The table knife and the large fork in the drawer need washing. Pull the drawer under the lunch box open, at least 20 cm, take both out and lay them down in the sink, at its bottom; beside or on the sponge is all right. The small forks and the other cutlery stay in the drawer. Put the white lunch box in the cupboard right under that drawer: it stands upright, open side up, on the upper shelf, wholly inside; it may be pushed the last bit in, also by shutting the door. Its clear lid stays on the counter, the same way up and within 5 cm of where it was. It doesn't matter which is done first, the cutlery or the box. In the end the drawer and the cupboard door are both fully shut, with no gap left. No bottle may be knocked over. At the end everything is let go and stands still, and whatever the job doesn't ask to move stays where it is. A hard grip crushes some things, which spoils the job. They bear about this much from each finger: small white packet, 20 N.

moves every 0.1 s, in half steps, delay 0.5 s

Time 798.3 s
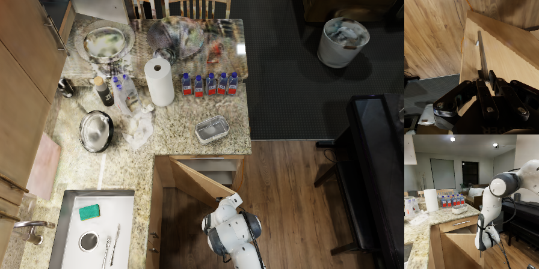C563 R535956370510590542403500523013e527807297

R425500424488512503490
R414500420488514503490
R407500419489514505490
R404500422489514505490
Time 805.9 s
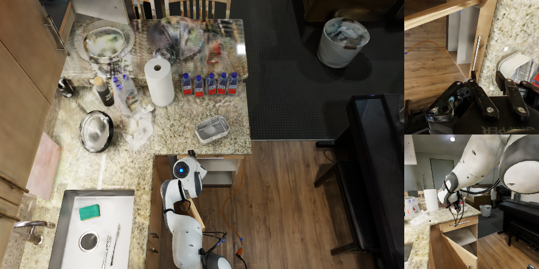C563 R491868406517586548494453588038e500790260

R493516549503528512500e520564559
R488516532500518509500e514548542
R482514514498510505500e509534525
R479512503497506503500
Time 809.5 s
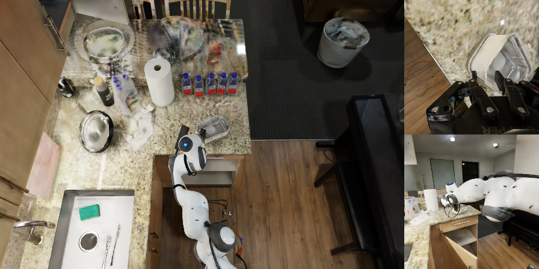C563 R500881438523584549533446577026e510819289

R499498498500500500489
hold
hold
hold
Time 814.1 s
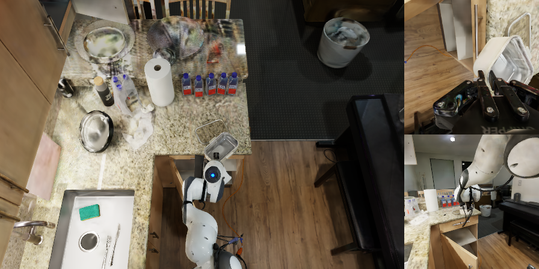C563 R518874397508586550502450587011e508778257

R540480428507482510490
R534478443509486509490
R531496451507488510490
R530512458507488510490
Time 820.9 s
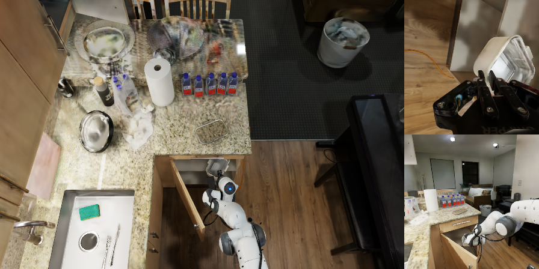C563 R528988419489586549479450584011e545866300

R492498501
R495500498
hold
hold
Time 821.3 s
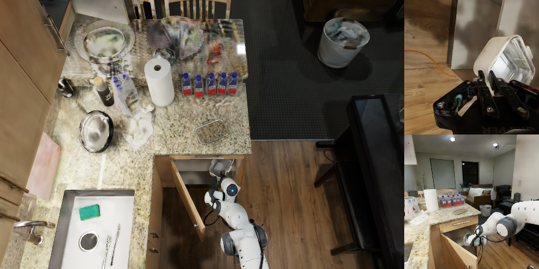C563 R532989419489585551484448584011e547867299

R504502498
R504502498
R506502499
R506500499e494496501
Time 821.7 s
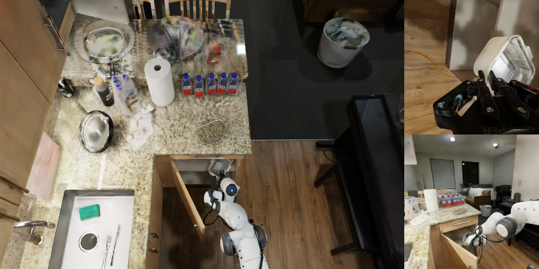C563 R531988419489585551483448584011e546868299

R506500499e491496500
hold
R497500497
R495500498
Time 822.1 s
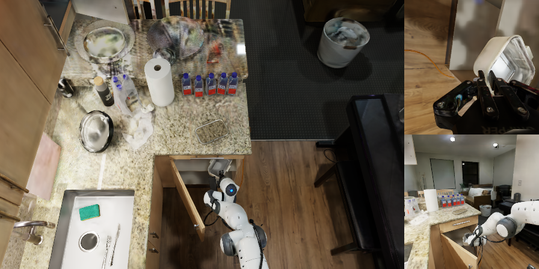C563 R530989419489585551481448583011e546868299

R495500498
R495500498
hold
hold
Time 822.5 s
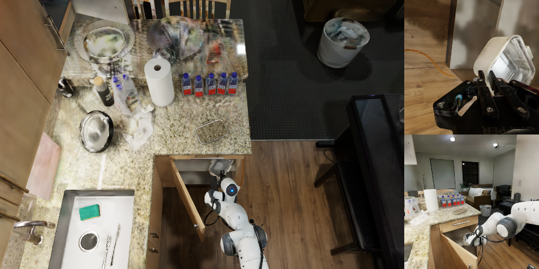C563 R532989419490585551483448584011e547868299

Re492496501
Re492496501
Re492496501
R503498501e492496501
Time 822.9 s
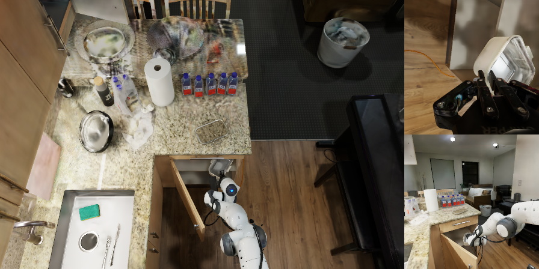C563 R531989419490585551482448583011e546868299

R503498501e491496500
Re491496500
Re491496500
Re488498499
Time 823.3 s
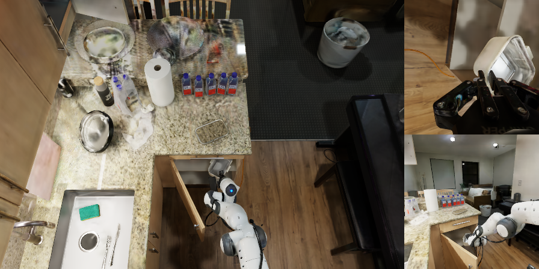C563 R531989419490585551481448583011e547868299

Re488498499
Re488500499
Re488500499
Re490500498
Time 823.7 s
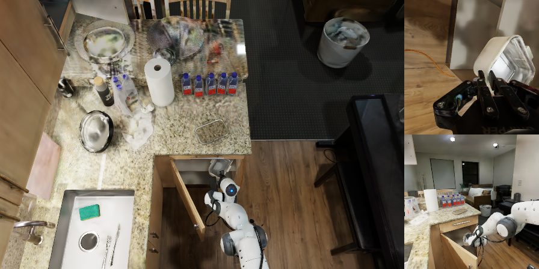C563 R531989419490585551482448584011e547868299

R501500502500500500532
R501500502500500500531
R501500502500500500531
R501504497498500501521
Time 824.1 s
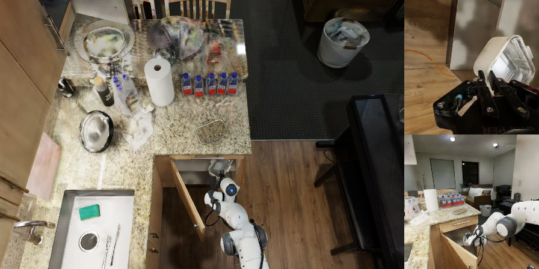C563 R531989419489585551482448584011e547867299

R502506495498500501513
R501508493
R500506496
R499504498
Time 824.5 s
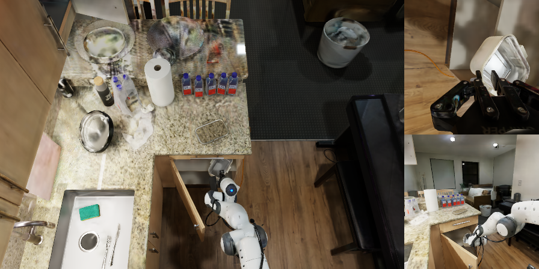C563 R531988420490585551482447583029e547867299

hold
hold
hold
hold
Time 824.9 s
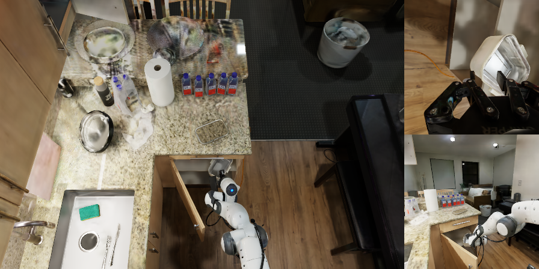C563 R531988419489585551483448584042e547867300

hold
hold
hold
hold
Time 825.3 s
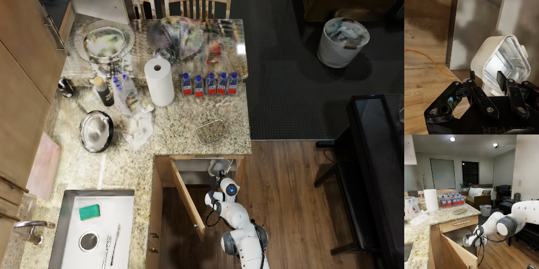C563 R531988419489585551482448584042e548867300

hold
R500488491
R500474485
R500446471499500498500
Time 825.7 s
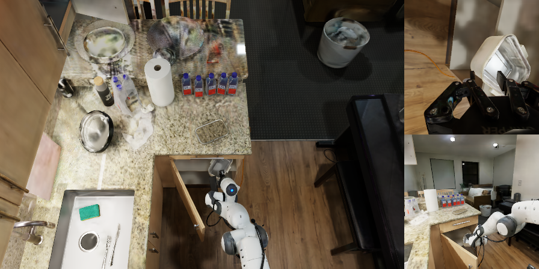C563 R531988419489585551482448584042e548867300

R499420459
R492400432490502491500
R488388405483504486500e430292525
R486382379476510480460
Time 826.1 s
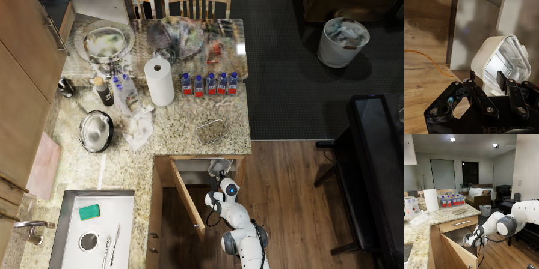C563 R531989419489585551483448584042e548864301

R497412390478508479460
R505414378476508476461
R509412378474508476470e400348452
R506400375472512477480e396348434
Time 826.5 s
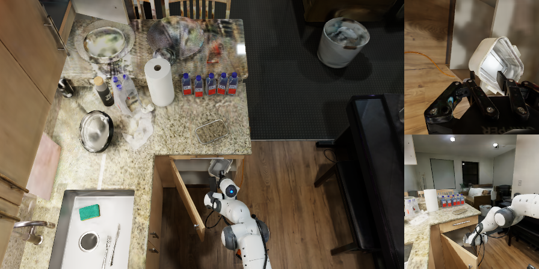C563 R529979415490586551485448584042e544850304

R481392377474508481489
R459388378475502483500
R450400391476496486500
R449414405480492489500
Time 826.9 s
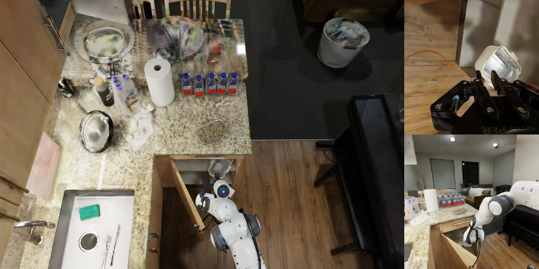C563 R523968401499591542482459589012e530829302

R452426421483490490500
R454434431485490491500
R451436439486488493500
R448436442487488495500
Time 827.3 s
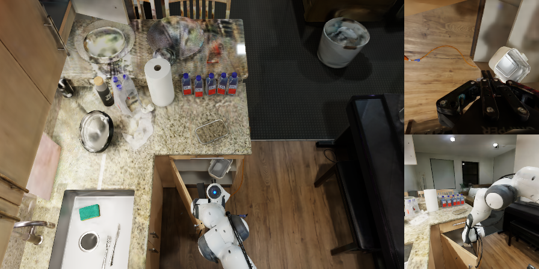C563 R517957385507595530480472594000e517814293

R435424437484486494500
R425410430481484491500
R426384437480482489500
R429364444479480487500
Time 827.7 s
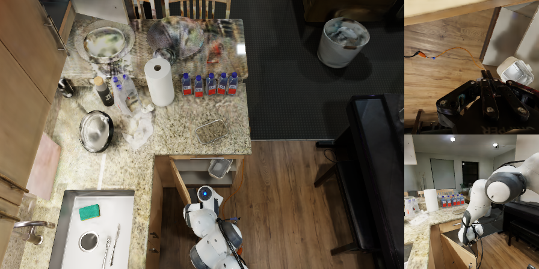C563 R508950373510597521473482595000e510803284

R454388466487488490500
R477422484494494496500
R497456497
R506478504
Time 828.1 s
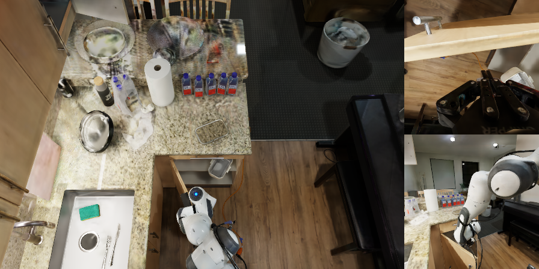C563 R498942363513598512464493593000e507796276

R503484507
R498482510
R493482510
R492484508
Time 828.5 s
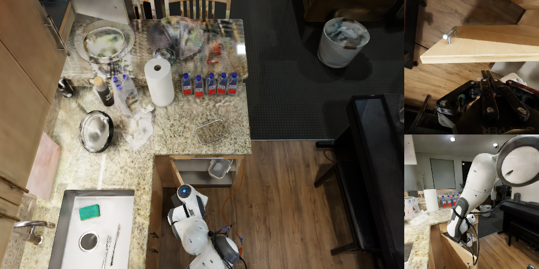C563 R491930358516599507459500591000e506789269

R491488504
R495494502
hold
hold
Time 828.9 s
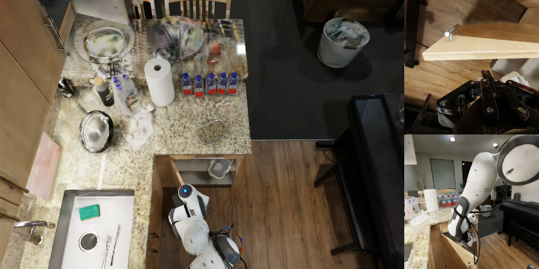C563 R493929358516598507459500591000e506788269

hold
hold
hold
hold
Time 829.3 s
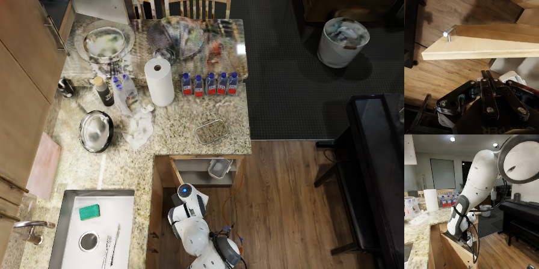C563 R492927359516598508459499591000e506787268

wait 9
R474502490501496497500
R449500479502494495500
R425506465503490492500
R411514458505490491500
R411522458507492490500
R440548472505496491500
R468572488506500493500
R492592501504502494500
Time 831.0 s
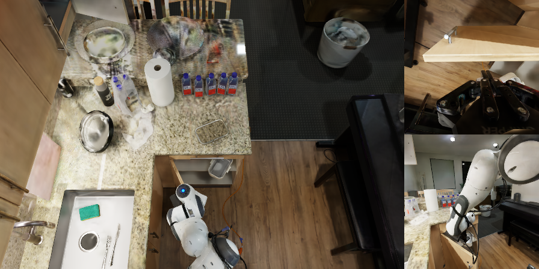C563 R487927357516598508455500589000e505788266

R499578507505504498500
R505580517504504500500
R512582521506502504500
R509568520506502504500
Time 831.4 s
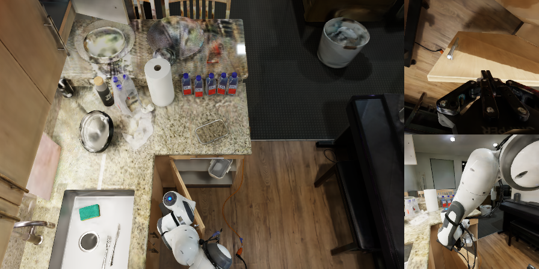C563 R475932350519598510450501587000e500792263

R516550521504500505500
R519532522504498505500
R527518527504492505500
R537512529506488504500
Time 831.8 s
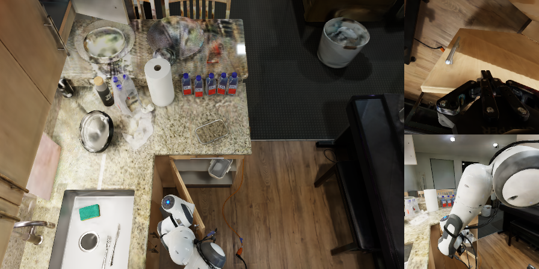C563 R478943351523597510449503586000e496800265

R555512539507480501500
R571512543508474499500
R560510532508476499500
R565508537507474497500
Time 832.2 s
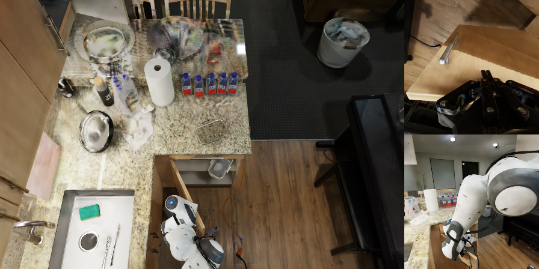C563 R483949354524597511449503586000e496804268

R564504541509470496500
R566502545509466496500
R570502554511464495500
R571502561511462495500
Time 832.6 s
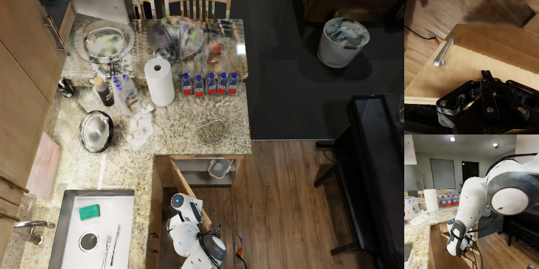C563 R492950360524596515440502580000e498805272

R570502563511464495500
R565502567512464497500
R559502570512462497500
R553502571512462497500
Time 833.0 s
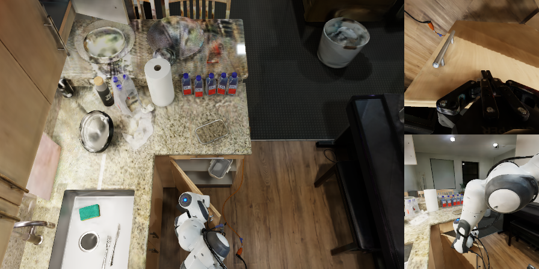C563 R501951367524595522429502571000e501806276

R546504574513462499500
R538504580511462500500
R533506584512462501500
R528506588512462501500
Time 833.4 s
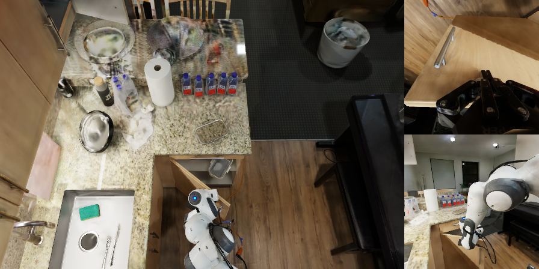C563 R513951378523592530418502557000e506808282

R524504594514462502500
R521506596514462502500
R515506598514462502500
R510506601514460502500
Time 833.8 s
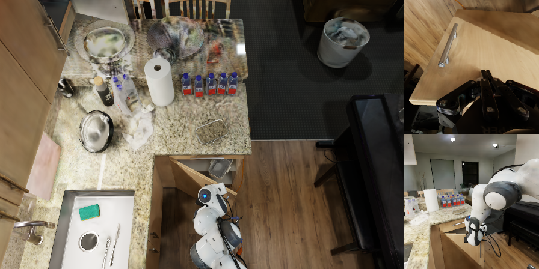C563 R522950389520590538409503542000e513811289

R503506601515462504500
R498506599515464504500
R493506593516468506500
R488506577513472505500
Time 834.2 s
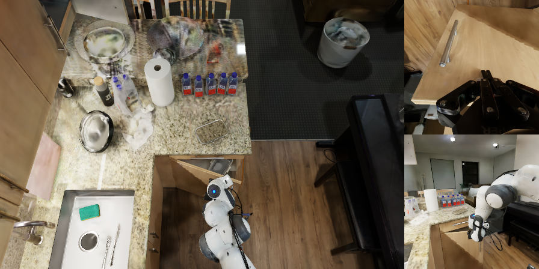C563 R529950402514588545403503525000e523815297

R485506564511478506500
R480506555511482506500
R477506537509488505500
R477506532507488506500
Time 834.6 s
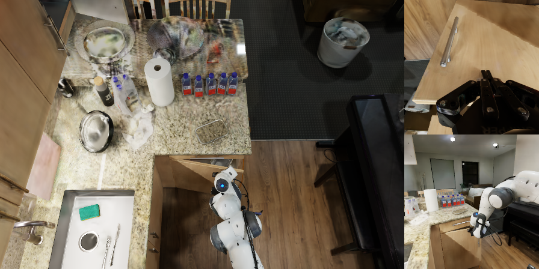C563 R532950416507586551400503509000e534821303

R475506528505488507500
R478504525504490505500
R485504520504492505500
R484504518503494503500
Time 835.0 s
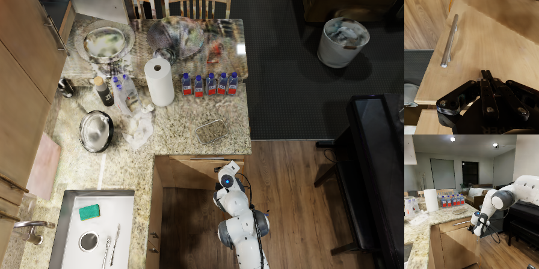C563 R534950424503584554400502501000e542826306

R481506517503492503500
R482506519502492504500
R482506519502492504500
R485504515502494504500
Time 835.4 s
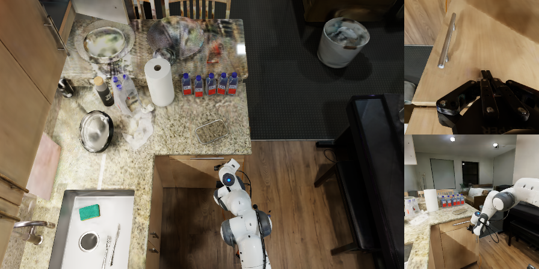C563 R533950427500583556400502497000e545829307

R485500515504496505500
R485498515506496504500
R485496515506496504500
R485494515506496504500
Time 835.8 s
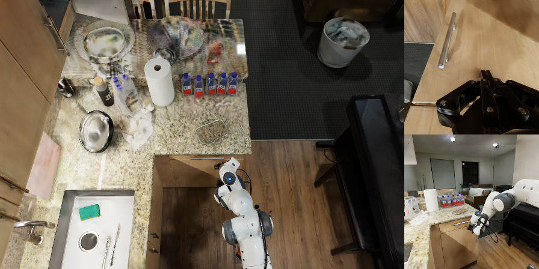C563 R533951429498583556400502495000e547831307

R485494515506496504500
R485494515506498504500
R485494515506498504500
R486488493506498504540
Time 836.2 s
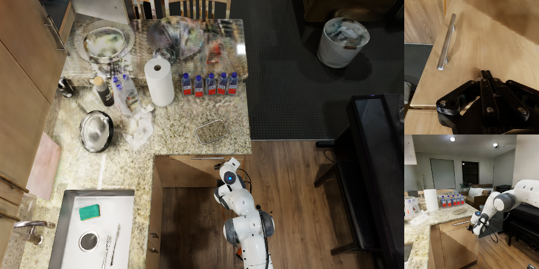C563 R533952429498583555400502494000e548832308

R484482470506498504540
R485460437506498504540
R488440405503498503540
R489418382500502504540
R490400369498504505540
R493416390495506504540
R494440413495506504538
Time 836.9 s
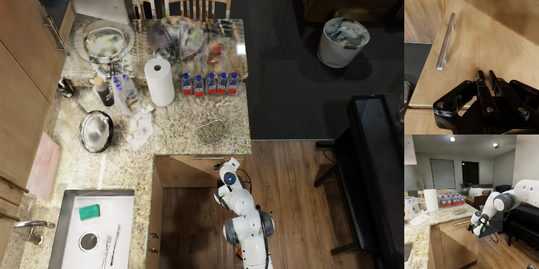C563 R532951428497582557400502492020e546829307

R496464436496506506529
R495480454499506507520
R494488468501506506511
R490490474501504506500
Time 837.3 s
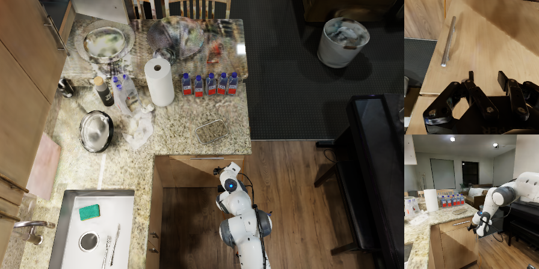C563 R531942418496581559401503490055e542818305

R490492478500504504500
R493494484
R499494492
hold
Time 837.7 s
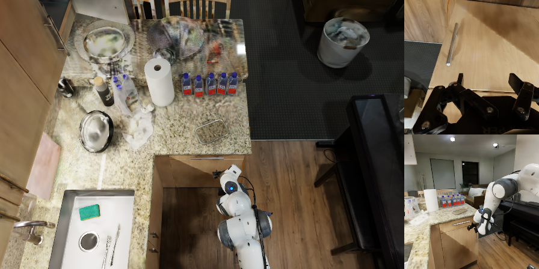C563 R532938412497582557400502491084e540810303

hold
R502502504
R500504504
R499504503
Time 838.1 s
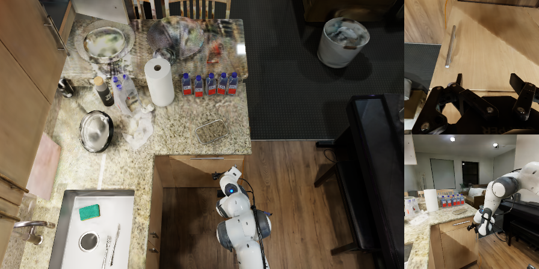C563 R531937409496582557400500493084e539808302

R499504503
R499504503
R499504503
R499504503
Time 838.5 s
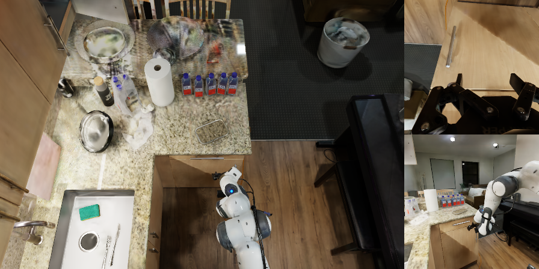C563 R531937409496582557400500493084e539808302

R499504503
R499504503
R499504503
R499504503
R499504503
R500502504
R498502505
R498500505
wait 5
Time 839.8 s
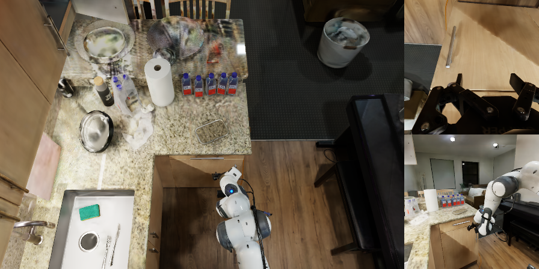C563 R531937409496582557400500493084e539808302

hold
hold
hold
hold
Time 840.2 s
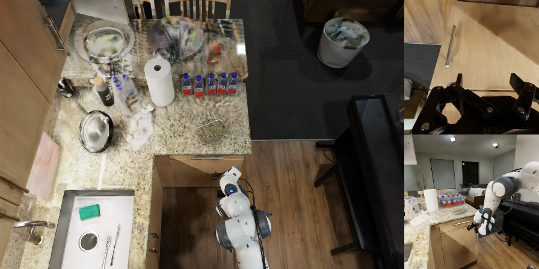C563 R531937410496582557400500493084e539808302

hold
hold
hold
hold
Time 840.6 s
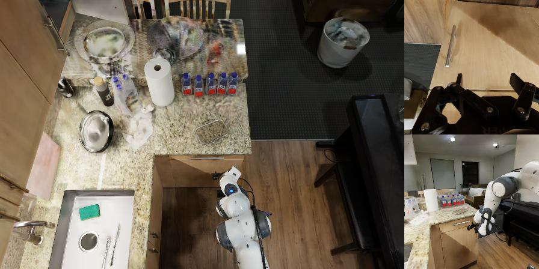C563 R531937410496582557400500493084e539808302

hold
hold
hold
hold
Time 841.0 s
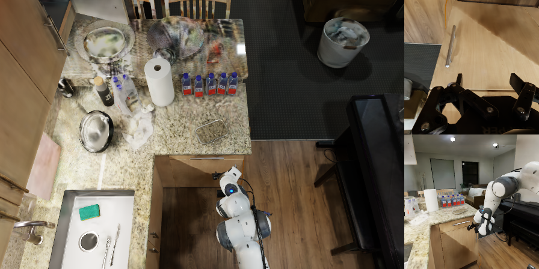C563 R531937410496582557400500493084e539808302

done
